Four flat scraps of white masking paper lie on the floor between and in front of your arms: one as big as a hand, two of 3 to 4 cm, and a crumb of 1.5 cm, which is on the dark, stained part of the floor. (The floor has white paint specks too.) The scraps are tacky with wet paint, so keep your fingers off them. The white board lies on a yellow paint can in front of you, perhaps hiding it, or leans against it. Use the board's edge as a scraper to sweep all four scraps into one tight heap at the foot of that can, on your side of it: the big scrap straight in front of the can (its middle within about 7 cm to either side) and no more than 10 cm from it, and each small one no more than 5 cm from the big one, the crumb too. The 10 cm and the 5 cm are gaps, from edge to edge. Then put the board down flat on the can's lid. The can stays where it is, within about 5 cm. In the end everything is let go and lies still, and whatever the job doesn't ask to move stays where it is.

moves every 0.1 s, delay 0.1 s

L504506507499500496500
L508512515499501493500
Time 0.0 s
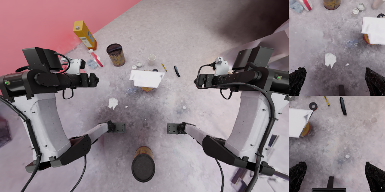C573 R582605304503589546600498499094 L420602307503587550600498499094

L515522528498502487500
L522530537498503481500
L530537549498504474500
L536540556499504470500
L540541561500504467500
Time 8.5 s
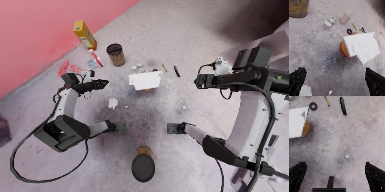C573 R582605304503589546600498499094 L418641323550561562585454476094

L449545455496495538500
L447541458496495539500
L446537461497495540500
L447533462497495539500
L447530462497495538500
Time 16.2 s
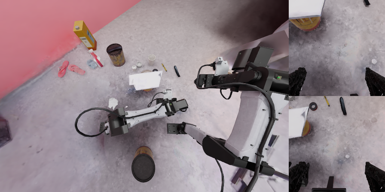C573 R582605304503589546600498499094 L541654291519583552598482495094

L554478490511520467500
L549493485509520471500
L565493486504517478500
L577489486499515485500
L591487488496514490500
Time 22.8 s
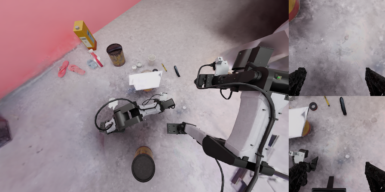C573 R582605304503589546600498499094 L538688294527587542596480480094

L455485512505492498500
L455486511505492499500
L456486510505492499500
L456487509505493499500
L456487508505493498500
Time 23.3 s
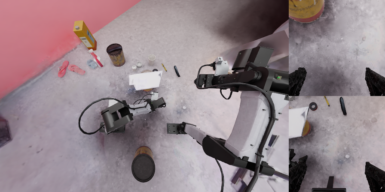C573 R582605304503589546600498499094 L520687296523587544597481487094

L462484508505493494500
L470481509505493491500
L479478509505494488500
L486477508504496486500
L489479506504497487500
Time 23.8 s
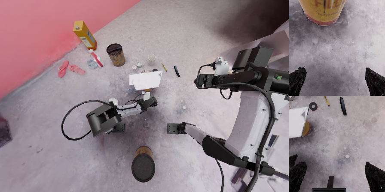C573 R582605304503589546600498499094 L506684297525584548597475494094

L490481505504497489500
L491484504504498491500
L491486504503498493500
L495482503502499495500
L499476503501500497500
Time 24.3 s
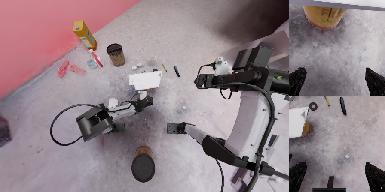C573 R582605304503589546600498499094 L503679299531580552594465497094

L503471497501506498500
L504468492500512499500
L502473482499521500500
L499480473499528501500
L497485466500534502500
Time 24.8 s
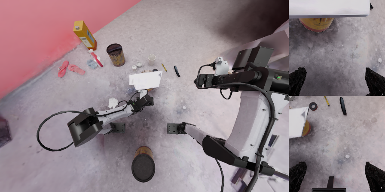C573 R582605304503589546600498499094 L505670297540577549591461486094

L494491460500538503500
L492495459501540504500
L493496460502540504500
L492497459502541503500
L492498458503541503500
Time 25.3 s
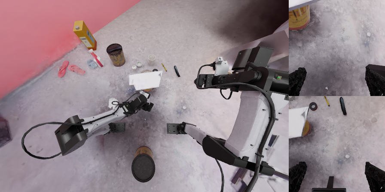C573 R582605304503589546600498499094 L506664286557577530578462450094

L489499456502541503500
L487500454502541502500
L486501454502541501500
L485500454502541500500
L485500455501541499500
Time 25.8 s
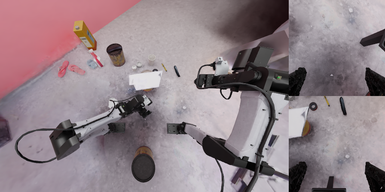C573 R582605304503589546600498499094 L505662274564577505547466419094

L484499456501540498500
L479501455501539498500
L476502453501538499500
L473505455500534500500
L471510456499529501500
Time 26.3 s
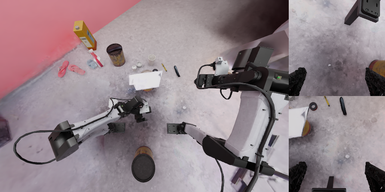C573 R582605304503589546600498499094 L500663262560577480509469405094

L473515461497522502500
L475519466496516503500
L482512475496511502500
L487506480496507501500
L491502484496505500500
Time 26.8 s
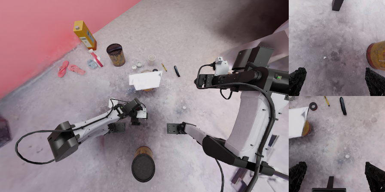C573 R582605304503589546600498499094 L494668254554579471492471405094

L492502484495505500500
L492501484495505500500
L492501485495505500500
L493501487496503500500
L495500491497502500500
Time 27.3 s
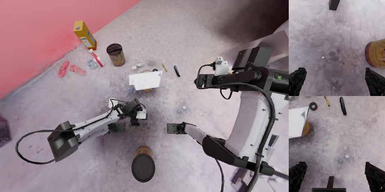C573 R582605304503589546600498499094 L493669252553578468489469406094

L497499494
L499499498
hold
hold
hold
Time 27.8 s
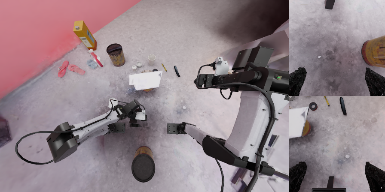C573 R582605304503589546600498499094 L492668250553578465487467407094

hold
L501505504501500500500
L503511506501501499500
L504512513
L506513519501500498500
L509508529504499497500
L512503536506499496500
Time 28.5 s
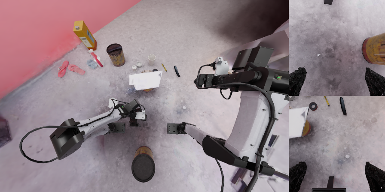C573 R582605304503589546600498499094 L491672251550578463487465407094

L513502544512499498500
L512504551517498500500
L509506555519499501500
L507508559520499502500
L505506554515499502500
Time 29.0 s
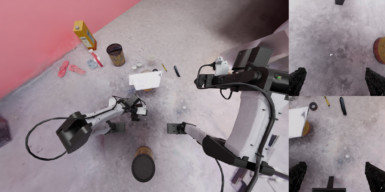C573 R582605304503589546600498499094 L493674263550581470487473405094

L503504547509500502500
L503502542505500502500
L503502539503500502500
L502503534
L500503531499501502500
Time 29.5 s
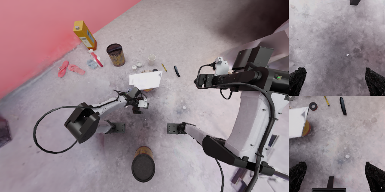C573 R582605304503589546600498499094 L495675278551583477487481403094

L500503531
L501502530497500501500
L502501527496500500500
L502500524494500500500
L501500521492500500500
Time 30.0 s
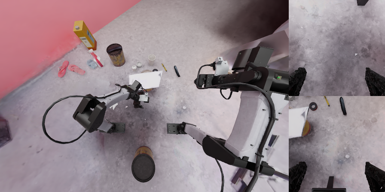C573 R582605304503589546600498499094 L496675289550583476487480403094

L500500518490500501500
L499500515489499501500
L499499513488499501500
L498499511487498501500
L498499511487498502500
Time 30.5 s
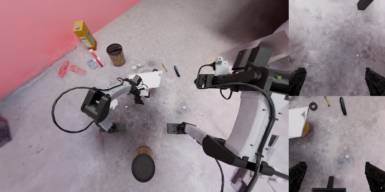C573 R582605304503589546600498499094 L498673296551580469486472405094

L497500510488498502500
L497501509489498502500
L497497504492498502500
L497492500494498501500
L498487496494496501500
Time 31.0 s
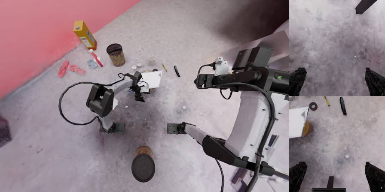C573 R582605304503589546600498499094 L499672300551578464488465407094

L500482497494495500500
L504478506495489496500
L508474516496484491500
L510474525495477487500
L509478531494473484500
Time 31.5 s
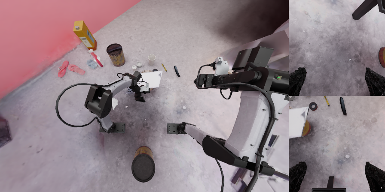C573 R582605304503589546600498499094 L499667300557574463493460409094

L507482535491471482500
L508482540490471480500
L507481546490471479500
L506481549489472478500
L504482551487473478500
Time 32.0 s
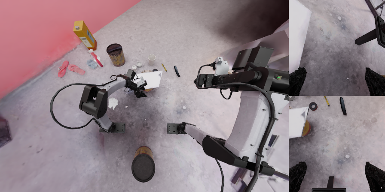C573 R582605304503589546600498499094 L500664310579557478516447417094

L501484553485474478500
L496488553482476479500
L491493553479477479500
L486496554477477479500
L482494555477478479500
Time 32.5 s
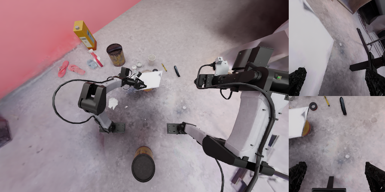C573 R582605304503589546600498499094 L498659327594535497525426437094

L480489560478477479500
L478485564480476479500
L476486563482476478500
L473489562483476478500
L467501554484476480500
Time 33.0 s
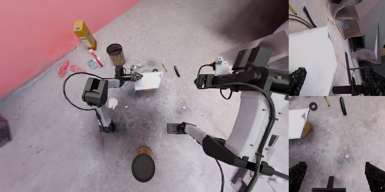C573 R582605304503589546600498499094 L491658345598514517519406470094

L462509548484477482500
L460519539486478486500
L460527531487480489500
L466534524490483493500
L471541519490485496500
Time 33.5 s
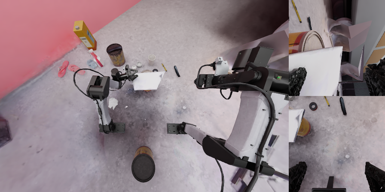C573 R582605304503589546600498499094 L481662355595502531505401491093

L478538516491487498500
L483534514492489499500
L487526513493490500500
L491518512496492500500
L492512511498492500500
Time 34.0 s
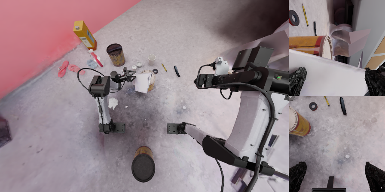C573 R582605304503589546600498499094 L476669357593502537503400498093

L492511511499492500500
L493508510499493500500
L494503509501495500500
L495497506503497499500
L497495504503499499500
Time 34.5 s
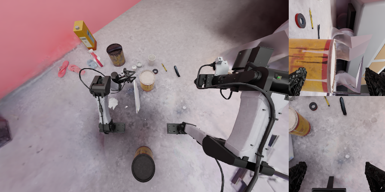C573 R582605304503589546600498499094 L475673358591504542503400503093

L499495502503500500500
L500495501
L501496500
L501497500
L501497500
